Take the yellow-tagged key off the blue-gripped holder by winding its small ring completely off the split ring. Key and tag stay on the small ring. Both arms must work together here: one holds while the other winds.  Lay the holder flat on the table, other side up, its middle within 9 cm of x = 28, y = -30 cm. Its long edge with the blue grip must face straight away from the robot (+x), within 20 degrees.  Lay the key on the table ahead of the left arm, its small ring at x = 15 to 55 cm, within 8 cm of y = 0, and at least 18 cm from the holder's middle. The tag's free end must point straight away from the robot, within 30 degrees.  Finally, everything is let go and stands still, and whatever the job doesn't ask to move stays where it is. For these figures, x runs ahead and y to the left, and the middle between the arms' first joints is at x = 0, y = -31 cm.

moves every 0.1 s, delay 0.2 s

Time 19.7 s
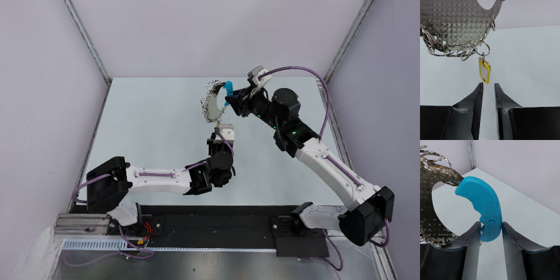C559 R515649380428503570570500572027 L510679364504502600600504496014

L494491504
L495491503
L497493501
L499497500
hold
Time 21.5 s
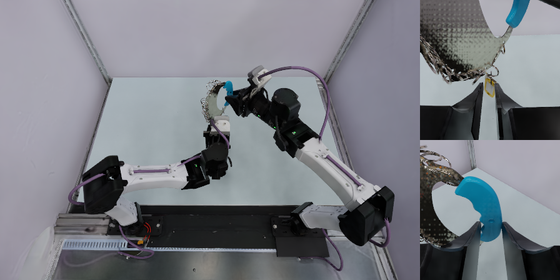C559 R515649380428503570570500572027 L508674369503501600600500497014

L504509502499500503500
L503509502499500503500
L503509502499500503500
L503508501
L502506501
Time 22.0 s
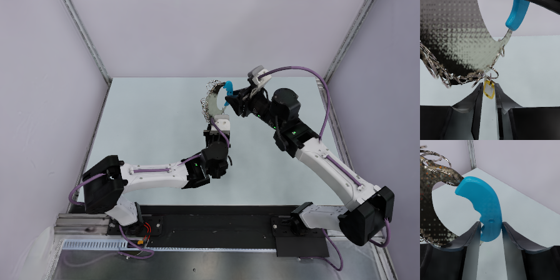C559 R515649380428503570570500572027 L508674370503501600600500497014

L501503500
hold
hold
hold
hold
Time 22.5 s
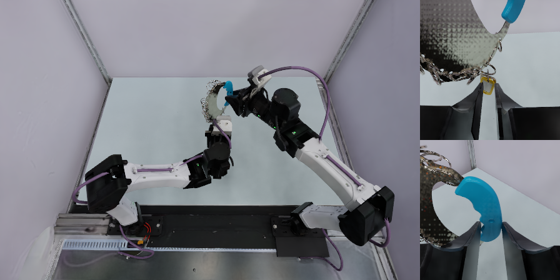C559 R515649380428503570570500572027 L509676370503502600600502497014

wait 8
L499498500500500500495
L499496500500500500495
L499496500
L499496500
L499496500
L499496500
L499496500
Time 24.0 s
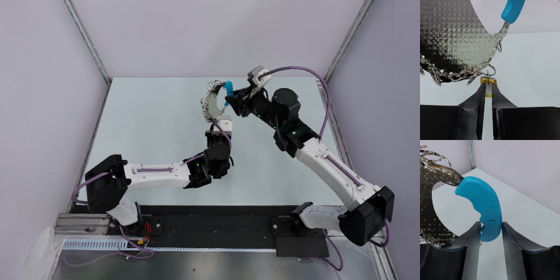C559 R515649380428503570570500572027 L509676370503502600600503497007

L499497500
L498497500
L499497500
L499497500
L499497500
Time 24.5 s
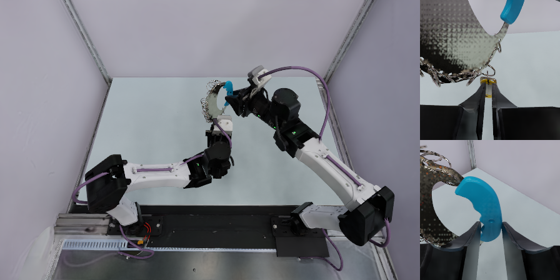C559 R515649380428503570570500572027 L509676370503502600600503497007

L499497500
L499498500
hold
hold
hold
hold
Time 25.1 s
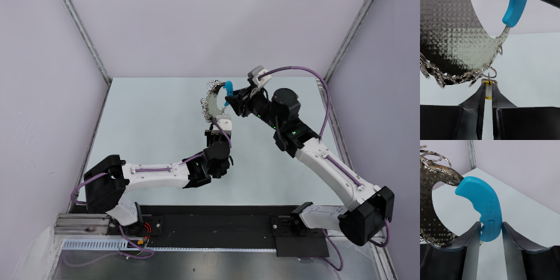C559 R515649380428503570570500572027 L508675370503502600600502497007

hold
L500501500500500500494
L500501500500500500494
hold
hold
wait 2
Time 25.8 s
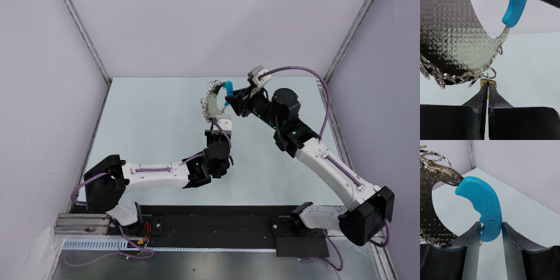C559 R515649380428503570570500572027 L508675370503502600600502496002

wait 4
R501501501498501501490 L500500500500501493499
R501502502496501503490 L500500500500501486499
R502503503495502505490 L500500500499502479499
R503505503494502506490 L499500499499502475499
R504506504493502506490 L499502499498503473499
R505505505493503507490 L500503498498503473499
R506502506494503507490 L501504499498503473499
R506503505494503508490 L501504498497503473499
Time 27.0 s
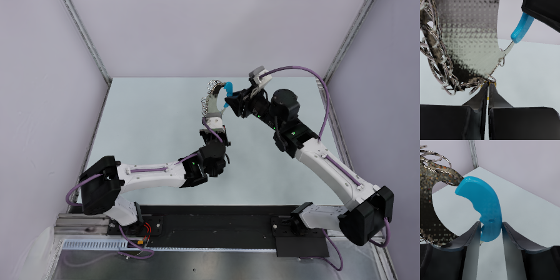C559 R515650380429504570570507571027 L508673370505501600598481495002

R506503505494503508490 L501504498497503473499
R506502505494503508490 L501504498497504473499
R506501505494503508490 L501505498497504473499
R506500505494503508490 L501505498497504473499
R504500505495500507490 L501504498496506472499
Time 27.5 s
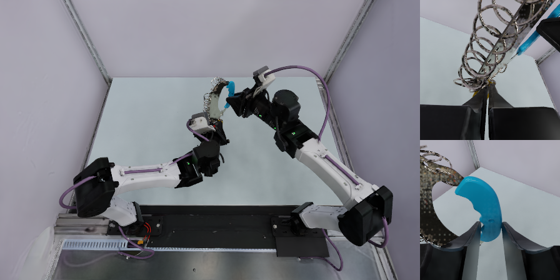C559 R516652381430504572571517568027 L509673370508501600587452493002

R502500505496497506490 L501503498496508472499
R500500506496494505490 L501502498495510472499
R497502506496492505490 L502502498495512472499
R494503506495490505490 L504502497494513472499
R493501505496490505490 L504503497493513473499
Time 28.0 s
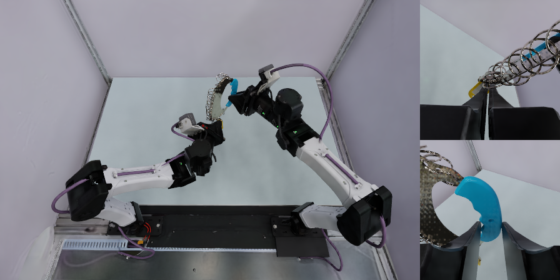C559 R518652383430503572570525567027 L508672371515501599569428490002

R493498504497490505490 L505501496493513472499
R493495503497489504490 L505501496492513472499
R492495503497489504490 L505500496491514472499
R492494503497489504490 L505498496491514472499
R492493503497489504490 L505497495490514472499
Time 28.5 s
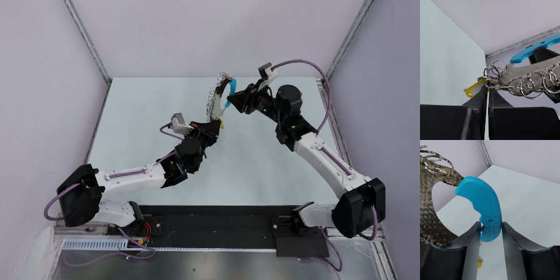C559 R517654385424504565562532571027 L508672371527502596543411490002

R492494502496488504490 L505497494490514472499
R491494501498488503490 L505496494490515473499
R490493501499488502490 L504496495491516474499
R489492501500488501490 L504494495492517474499
R488490501501488500490 L504491494493518474499
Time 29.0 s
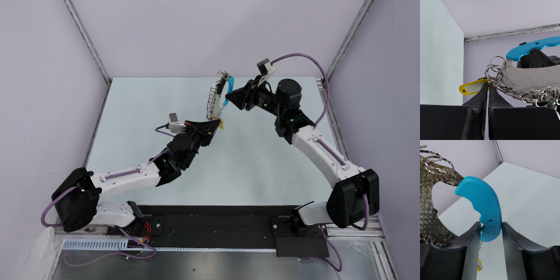C559 R515655387418503557554537575027 L508672371541504591516401497002

R488489500502487500490 L505490493493518475499
R489491500502487500490 L505491492492519476499
R491492500502488500490 L505492493491519476499
R492493502502488499490 L505494494490519477499
R493493501503489498490 L506495494493516477499
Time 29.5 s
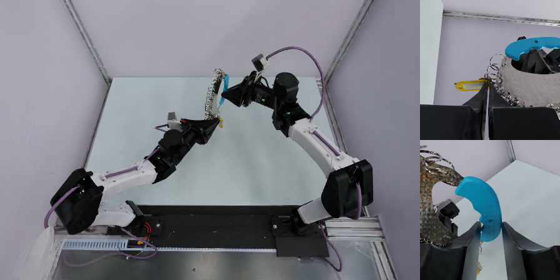C559 R511653388412503547545537581027 L507670371557500583490401507002

R492493500505490497490 L505495495496513478499
R493493498506491497490 L505497494498511479499
R493493497507491496490 L503496495499510479499
R494494498505493497490 L501494495500507484499
R496496499503495497490 L500494495501505488499
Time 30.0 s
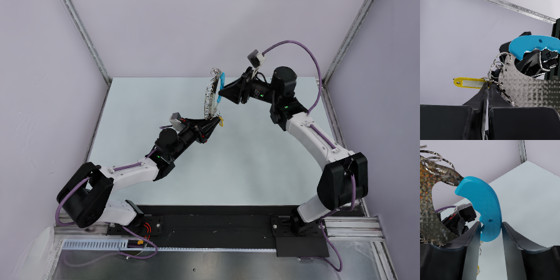C559 R508652388407501538536533587027 L508669371567491574469406517002

R497498499501497498490 L500496494501503493499
R498499500501498498490 L500499496501502495499
L500502497500501497499
L501505498
L501506498
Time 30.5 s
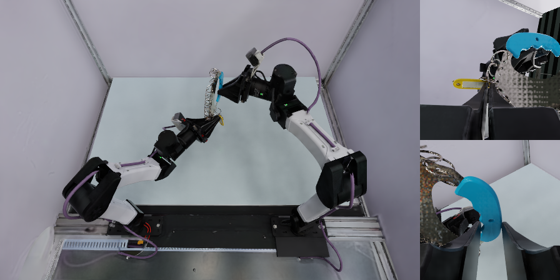C559 R508650388406501534533530590027 L508666370569483571460410517002

L501504499
L501503499
hold
hold
hold
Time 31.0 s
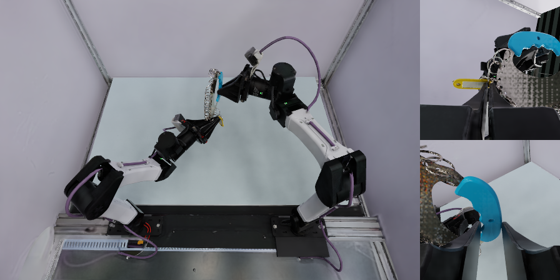C559 R507651388406503534533529590027 L508667370569482571459411518002

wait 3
R502500502497500502490 L500501500495500507499
R503500504493501503490 L500501500491500514499
R504501506491501504490 L500500500487500520499
R506500508488502505490 L501494500487500523499
R508498508488502506490 L502496501485501525499
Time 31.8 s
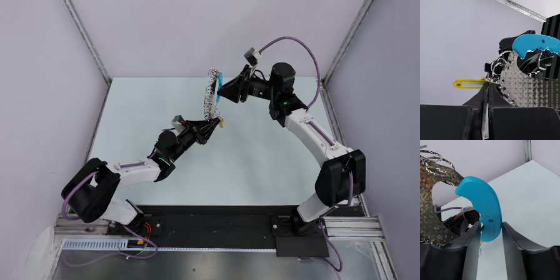C559 R507652388406503533532531589027 L508669370569490572463410522002

R509500509487503506490 L502503501484501527499
R506501506490502505490 L500506499487501521500
R505502505490501505490 L498507497487501521499
R505501505490501505490 L496506495487502521499
R506500505492501505490 L497500496490502518499
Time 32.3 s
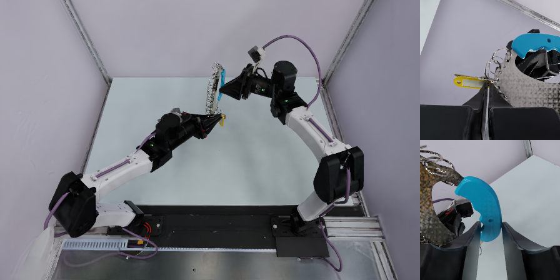C559 R509652391406503535533543584027 L509667371569517570485408537002

R505498504494502504490 L497499496494502513500
R504498502497501503490 L497503496496501509500
R502498500498500502490 L498505497497501506500
R502498501 L499500498499501504500
R503498502 L499499499500501503500
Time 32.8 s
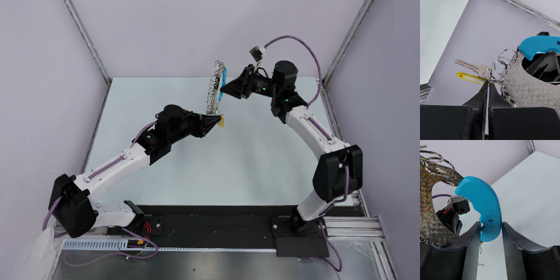C559 R510653392407503535532550581027 L509667370566533567498411545002

R503498502
R502498502
R501498502
hold
L500502499
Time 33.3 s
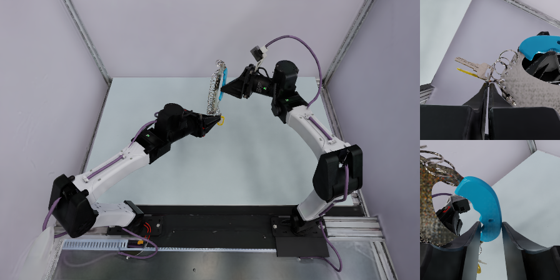C559 R510652392406503535531551580027 L508667370565535567501411545002

L500502499
L500502499
L500502499
L500502500
L500502500
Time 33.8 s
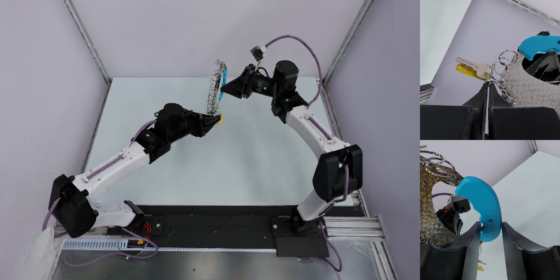C559 R510652392406502535531551580027 L508666370565535567501411545002

L500502499
L500502499
L500502499
L500502500
hold
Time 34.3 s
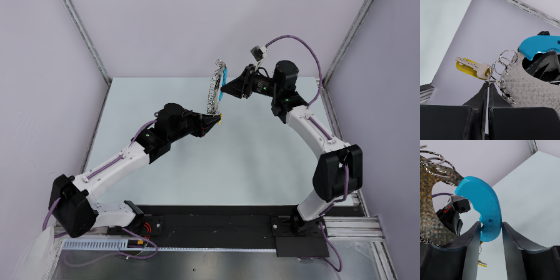C559 R510652392406502535531551580027 L508666370565535567501411545002

L500502499
L500502499
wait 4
R499499498503500499490 L500502500504500494500
R497497496506500498490 L500502500508499487500
R495495494510499496490 L500502499512499481500
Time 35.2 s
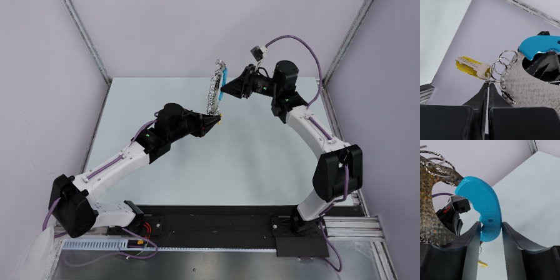C559 R510652392406502535531551580027 L508666370565535567501411545002

R493491492512499496490 L499499498514499477499
R494488492511499497490 L500494499511500482499
R494486491512499497490 L500491499512500481500
R494484490513499497490 L501490499513500480500
R494483490513499497490 L501490499512500481500
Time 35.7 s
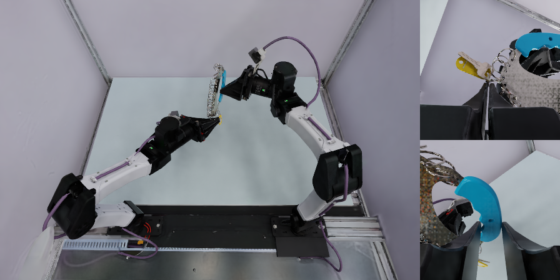C559 R510654392406504534532546583027 L508670370568516571485407535002

R493482488514499497490 L499488499514501479500
R493480486515499497490 L498486498515501477500
R495480486513499497490 L497485497513501480500
R496480486511499498490 L497483495510501485500
R497479487508499500490 L496481493507501490500
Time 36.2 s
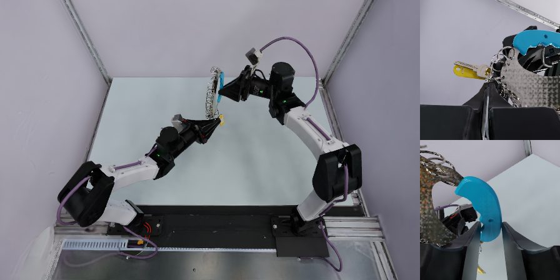C559 R508655392406504534533537587027 L509672372569495572468408524002

R497480487507499500490 L496482493506501493500
R496483488506498500490 L497485494505501494500
R496485488505498500490 L497486495504500494500
R496486489505498500490 L497487495504500495500
R498489492503498500490 L498489496503500496500
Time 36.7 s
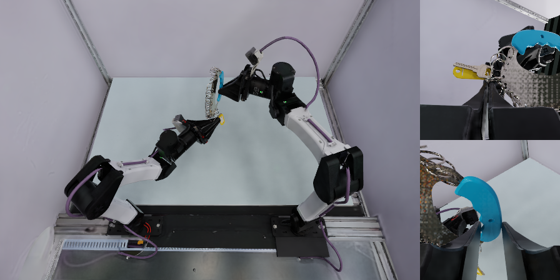C559 R508653391406503535534533588027 L508670371569488571463410521002

R500494496 L499493497502500497500
L499496498
L500498499
R500503501
R500502501
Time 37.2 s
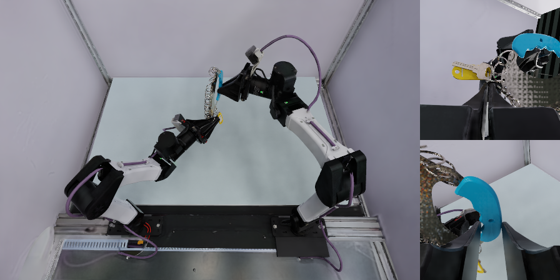C559 R507649388406502533533529590027 L508668370569483571459411518002

R500502501
R500502501
R500502501
R500502501
R499502501
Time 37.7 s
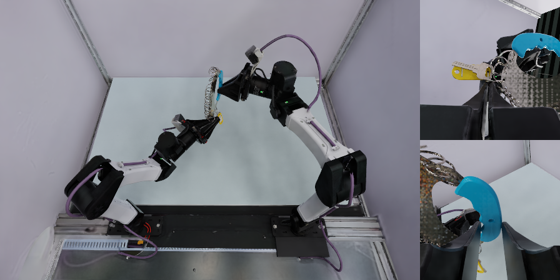C559 R507649388406502533533529590027 L508668370569482571459411518002

R499502501
R499502501 L500500501500500500514
R500502501 L500501500500500501510
R500502501 L497502497500500501510
R499503501 L494504493
R499503501 L488506487
R499503501 L484506482
R502502499501504499490 L489504483506496506500
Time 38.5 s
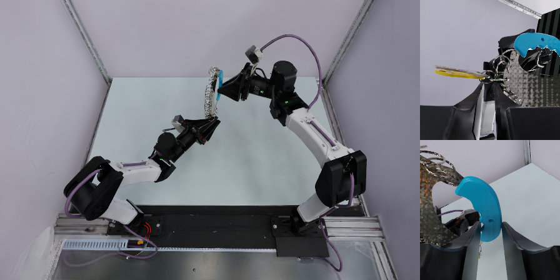C559 R507649388406502533532529590027 L507669369569483571459411519012

R505501497503507499490 L495500485511493511500
R508500495504510498490 L502500489515490517500
R510499492505513497490 L503505492516487521500
R510496490506514497490 L503510496515485524500
R511496490506515497490 L502513498515484526500
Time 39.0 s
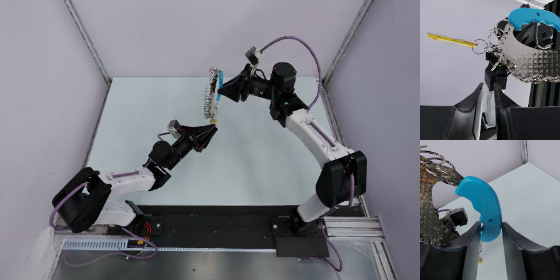C559 R508650388407502536536528589027 L506668361568482571465407509012

R512501492504515497490 L502515500515484527500
R513506494503516496490 L502514501515484527500
R513508496502517495490 L502513502515484527500
R512508496502517495490 L502511503515484527500
R512507495503517495490 L502508504516484527500
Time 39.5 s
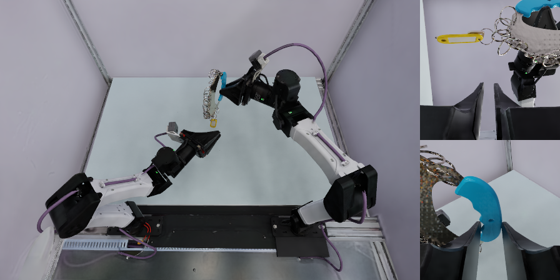C559 R510647385412500548547520586027 L509671357563487576492401489012

R513507495503517495490 L502505506516484526500
R514507495503517495490 L502502507516485526500
R515507496502517494490 L502502509516485526500
R515507496502517494490 L503506510515486527500
R514507496502517494490 L503509510514486528500
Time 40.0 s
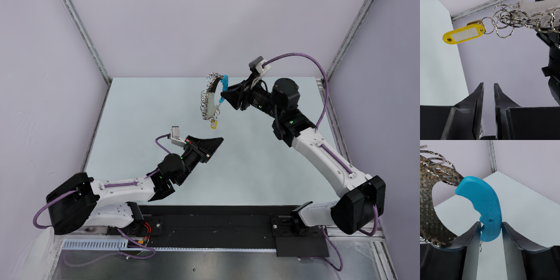C559 R511647383420501560560514579027 L510676355556491582523406474012

R514509495503517494490 L503509511513486528500
R514509495503517494490 L502507511513487527500
R515509496503518494490 L501507512512487528500
R516507496503518494490 L500508513512487528500
R516506497503518494490 L499507513511488528500
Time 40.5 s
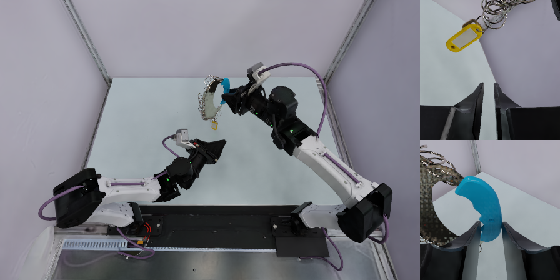C559 R512646380429502571571508570027 L512681356548494587553423465012

R517506496502518493490 L498508513511488528500
R516506498501514494490 L497507514510488529500
R515507500501511495490 L497508514510489529500
R514506501500508497490 L496506514509489529500
R512505500500506498490 L494507514509490529500
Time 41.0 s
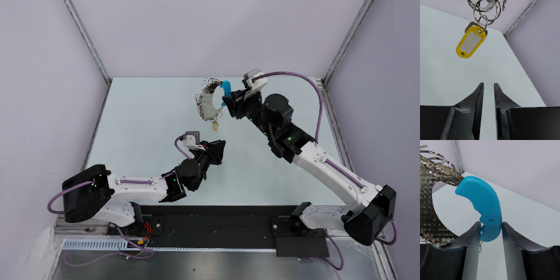C559 R513647379440503580580502560027 L511685359540497592578448465012

R510504499500505498490 L494506513507490528500
R509504498500504498490 L494505512506491526500
R507504498500503499490 L495504511505492522500
R504504498 L494503510505493521500
R501503499 L494504510504493521500
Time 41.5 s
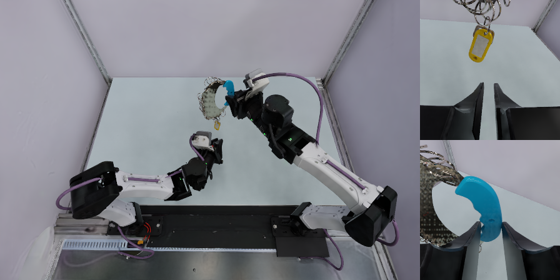C559 R516647379444503583583501556027 L509688362531500595592477469012

R499502500 L494503510504494521500
R498501500 L497501509503495516500
L498501507502496511500
L500500506501497507500
L501499505500498504500
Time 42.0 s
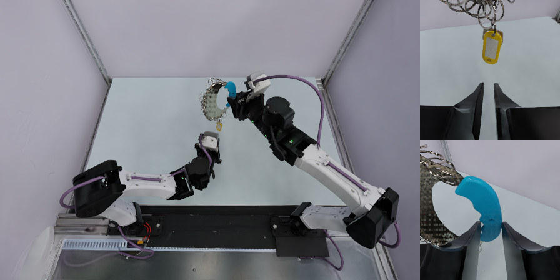C559 R517648379445504584584500555027 L506689364526501596596497474012

L502499505500498503500
L502498505
L502498505
L500500503
L499502502
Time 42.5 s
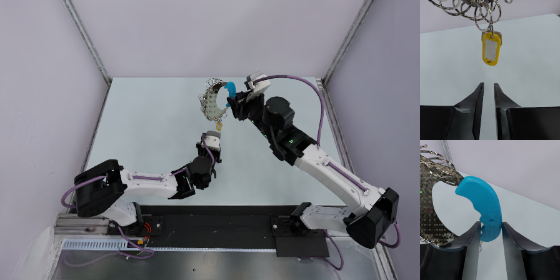C559 R517648379445504584584500555027 L506689365525501597597501475012

hold
hold
hold
hold
hold
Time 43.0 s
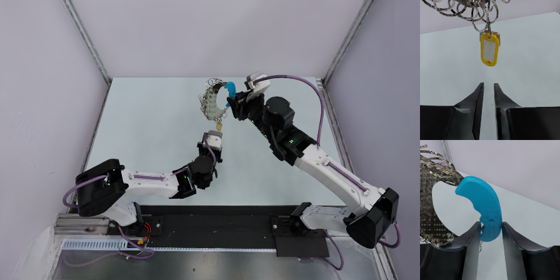C559 R517648379445504584584500555027 L507689365525502597597503475012

R501502501499501502490 L500493499500498499500
R504503502497502505490 L500486497500497499500
R506504502496503507490 L500479497500496499500
R508503503495505510490 L500475497500495499500
R508500502495505511490 L500474497500495499500
R509496502496506512490 L500475497500496499500
R510494502497506511490 L499478498500497499500
R510493502498506511490 L498482499500497499500
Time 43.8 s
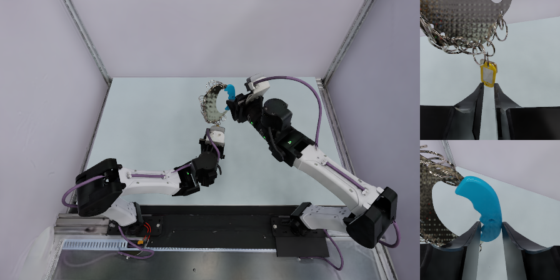C559 R516652379446507584584506554027 L507684366519502598598503481012

R511492502499505510490 L498484499
R511490502500505509490 L498484499
R511489501500505509490 L499484499500499498500
R512488501501505509490 L499484500501498498500
R512487501501505509490 L498485500501498497500
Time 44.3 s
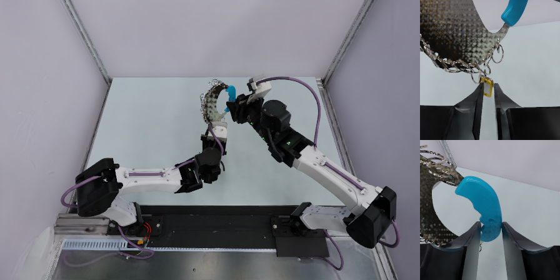C559 R517654379448508585585514551027 L508679367515503599599504485012

R511489501501504507490 L498488499501499497500
R509491501501503505490 L498491499
R508492501501503504490 L499492498
R508492501501503504490 L499492498
R509491501501503504490 L499492498
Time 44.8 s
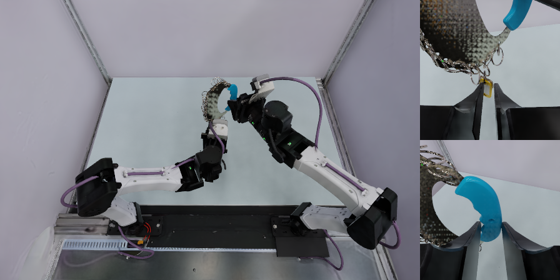C559 R518653379449506586585517549027 L508677367514502599599504486012

R508492501501503504490 L499493498
R506493501501502503490 L498494498
R503495500 L499495499
L500497499
hold
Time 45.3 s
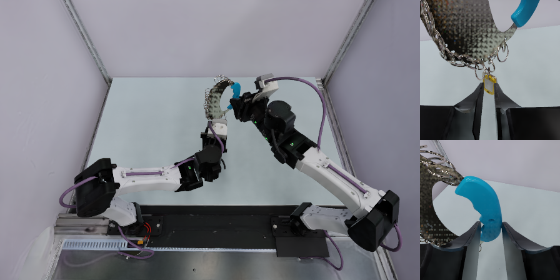C559 R520651379451504587586520547027 L507676367514502599599503486012

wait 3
L501499501
L502497502
L503497504
L503498505
L502501505
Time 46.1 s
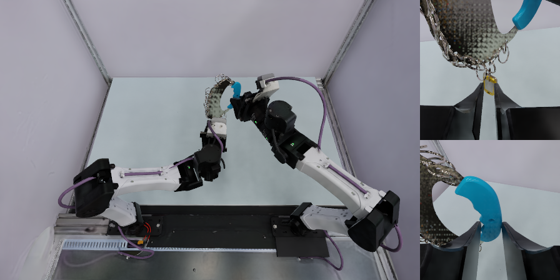C559 R520650379451503587586520547027 L507674367514501599599502486012

L502503504
L502503503
L502503503
L502503503
L502503503
L502503503
L502503503
L501503502
L500502501
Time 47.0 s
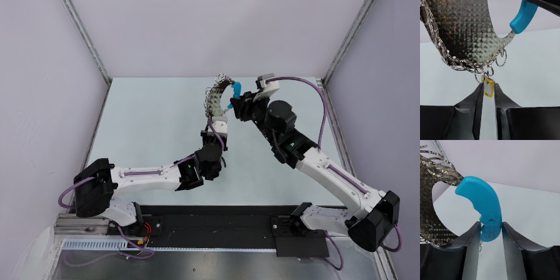C559 R520650379451503587586520547027 L508673368514501599599502486012

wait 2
L499500501
L498500502
L498500502500500500488
L498500502500500500488
L499500501500500500494
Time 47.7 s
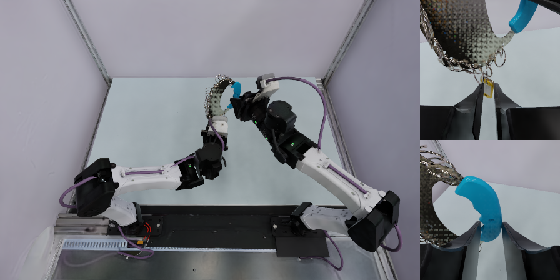C559 R520650379451503587586520547027 L508674368514502599599502486010

hold
hold
hold
hold
hold
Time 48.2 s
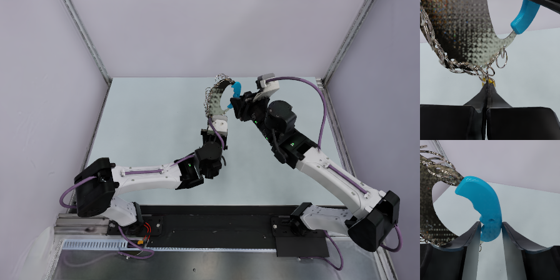C559 R520650379451503587586520547027 L508674369514502599599502486000

hold
hold
hold
hold
hold
